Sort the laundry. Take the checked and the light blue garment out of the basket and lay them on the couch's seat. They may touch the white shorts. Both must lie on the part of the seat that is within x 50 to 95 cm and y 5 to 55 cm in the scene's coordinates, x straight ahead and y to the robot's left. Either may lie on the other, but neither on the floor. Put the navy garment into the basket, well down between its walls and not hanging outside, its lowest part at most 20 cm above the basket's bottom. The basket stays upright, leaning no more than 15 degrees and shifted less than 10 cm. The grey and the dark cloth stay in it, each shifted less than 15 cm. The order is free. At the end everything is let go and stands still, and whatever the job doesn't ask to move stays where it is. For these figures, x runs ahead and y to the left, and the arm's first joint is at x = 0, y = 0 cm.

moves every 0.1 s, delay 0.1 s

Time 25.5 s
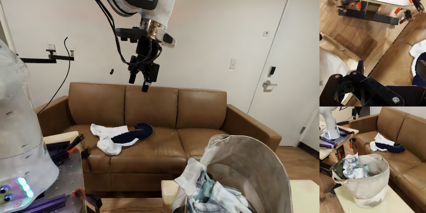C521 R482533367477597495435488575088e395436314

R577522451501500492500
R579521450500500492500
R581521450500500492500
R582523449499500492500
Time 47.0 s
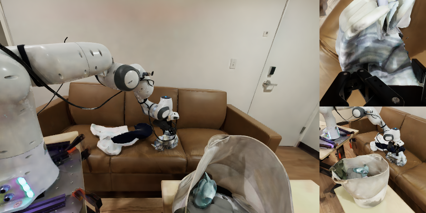C521 R526650474514598515424501565081e455523388

R503510500501501500506
R502511499
R502510499
R502507499
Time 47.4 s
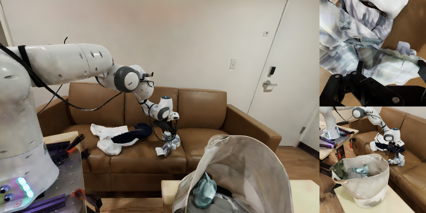C521 R527651474514598515424501565088e455525388

R502503500
hold
R500498502
R499498501
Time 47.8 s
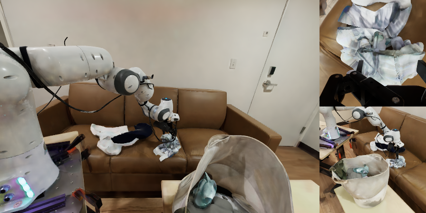C521 R528653473514598516424501565088e455527387

R498499500
R498499500
R498500500
R498500500
R498500500
R498500500
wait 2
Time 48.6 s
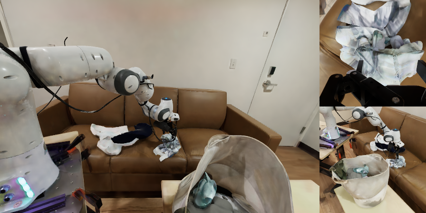C521 R527652474514598516424500565088e455526387

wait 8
R500493499
R500488499
R499473498
R498459497
R496439493
R494425489
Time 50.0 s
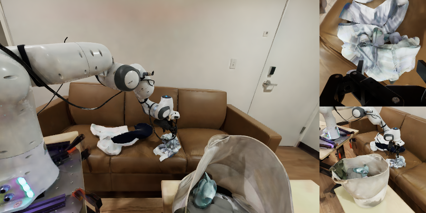C521 R528645474515597517424500565088e455518387

R495415478499500501495
R496410468499500501495
R499412454499500502490
R502416444498499502493
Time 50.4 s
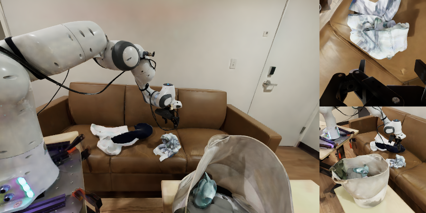C521 R530624472515597517425500566082e455500385

R504420437498499502488
R503424435498499502493
R503428432498499503490
R503431431498498503495
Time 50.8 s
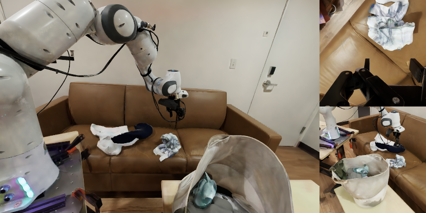C521 R535601457516597517425501567068e453478375

R505436428497496505500
R508439425495493506500
R510444424493492507500
R513446424493491507500
